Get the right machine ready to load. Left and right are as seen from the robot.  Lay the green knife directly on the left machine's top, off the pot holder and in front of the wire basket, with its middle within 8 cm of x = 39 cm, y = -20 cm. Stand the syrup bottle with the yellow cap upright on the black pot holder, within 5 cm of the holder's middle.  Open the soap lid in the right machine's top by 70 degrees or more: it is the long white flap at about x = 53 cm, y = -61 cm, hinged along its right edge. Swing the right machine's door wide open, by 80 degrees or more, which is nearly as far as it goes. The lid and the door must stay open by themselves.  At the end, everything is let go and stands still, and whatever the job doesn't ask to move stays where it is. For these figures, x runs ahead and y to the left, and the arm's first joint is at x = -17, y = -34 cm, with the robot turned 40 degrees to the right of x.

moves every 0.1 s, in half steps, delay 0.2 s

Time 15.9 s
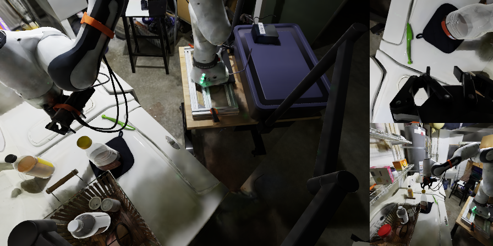C564 R406651321498600499465499406057e489548401

R553524595503506500500
R545516575
R537516563504504502500
R531518550
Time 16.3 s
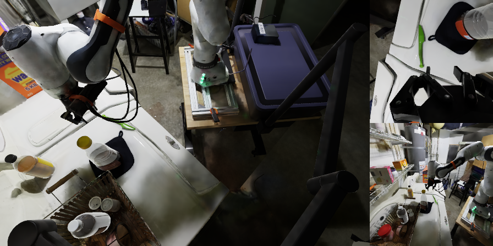C564 R411656331499600500462500408057e494544404

R526520544
R522518537500502500500
R518514532
R514510528
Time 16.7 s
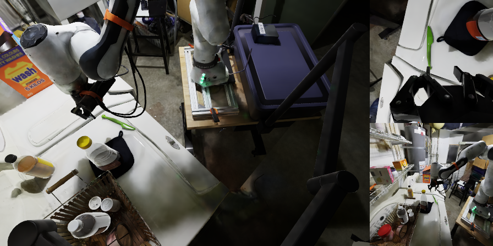C564 R415659337499600501460501408057e498542406

R513506526
R511506525501500501500
R511504522
R510504520
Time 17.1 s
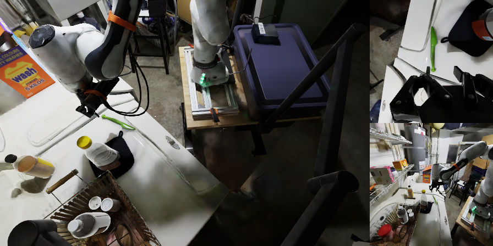C564 R416662340500600501459501409057e498542407

R508500517
R506496513
R504494510
R502492509
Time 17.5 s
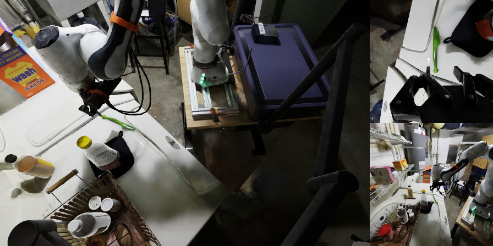C564 R417663341500600502459502409057e499542407

R502494509
R503494506
R503496503
hold
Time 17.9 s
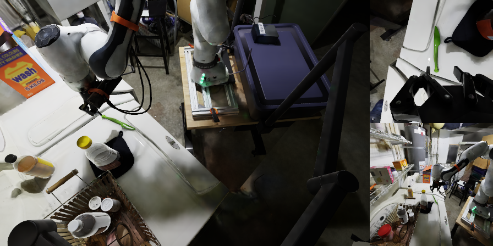C564 R417662342500600502459501409057e500541408

hold
hold
hold
hold
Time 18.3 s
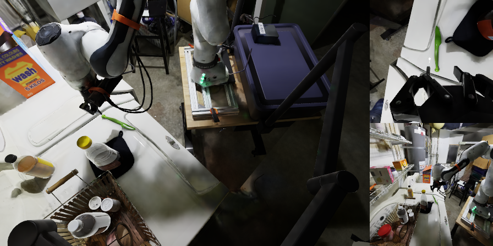C564 R417662343499600502459501409057e501541408

hold
R501532499500500500478
R503562500500498500478
R504584502500498500480
R501600501501498499489
R497608503
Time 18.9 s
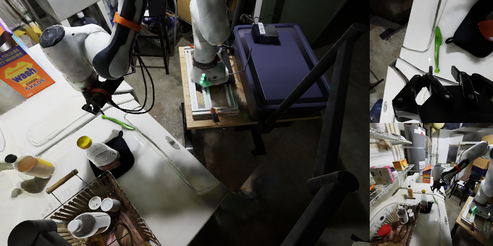C564 R419668343499600500460500408036e498542407

R493592501
R492588500
R490582498503500503500
R492560497
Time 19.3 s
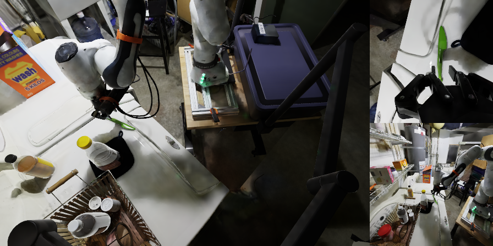C564 R419680344500600500461500408035e492545405

R493552498
R493544498
R493536498
R495530497
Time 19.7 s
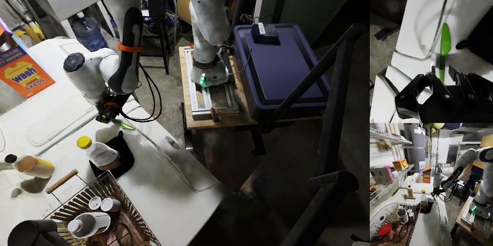C564 R419689344500600500462500407035e487548403

R495522497
R495516497
R493510495
R492508497
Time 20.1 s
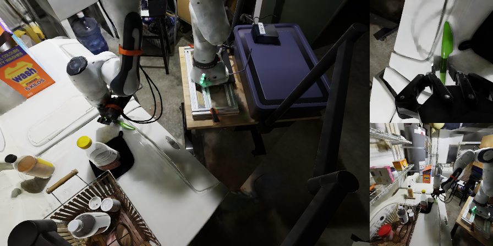C564 R419691344500600500462500407035e486549403

R493508495503502500466
R493506495503502500466
R493504495501500499468
R495502497501500499477
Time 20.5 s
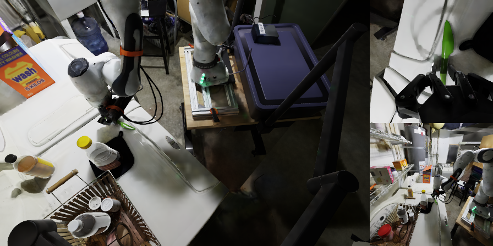C564 R419692344499600501461501408024e485549402

R499500499501500499485
R501500501501500499485
R503500503501500499485
R504500504
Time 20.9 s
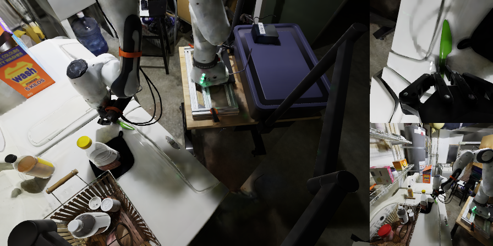C564 R418692343498600501461500408016e485550402

R504500504
R504500504
R504500504
R504470502
R504440502
R503440500
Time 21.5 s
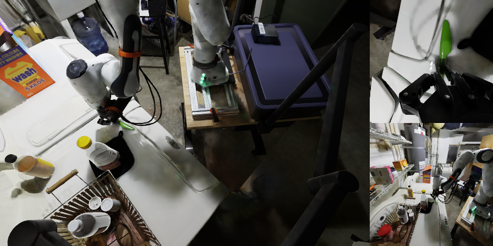C564 R418692343499600502461501408016e485550402

R504446499
R507462499
R508478500
R510488502
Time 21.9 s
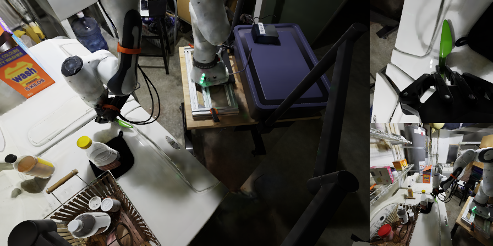C564 R417685343499600503461502408016e488548403

R507494505
R505498506
R503500506
hold
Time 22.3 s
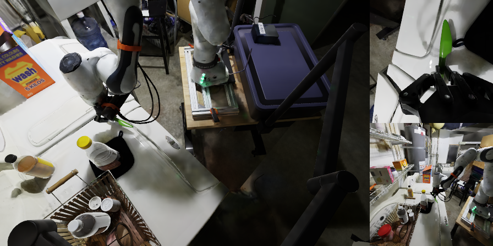C564 R418684343499600502461502408016e489547404

hold
R497500497
R497500494
R496500496
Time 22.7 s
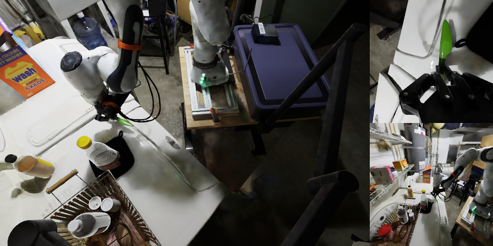C564 R419684344500600502461502408016e489547404

R496500496
R497500497
R497500497
R497500497
R497502497
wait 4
